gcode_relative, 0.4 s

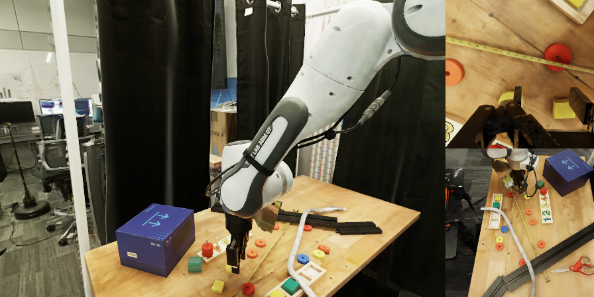R 536 46 60, -2 0 -100, -44 90 1, 52. Camera 143 480 537, 70 -67 -24, -70 -71 -2

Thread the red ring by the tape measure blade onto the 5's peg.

G91 G1 X-22.3 Y0.0 Z-20.7 A0.2 B-0.1 C-5.8 S52.2
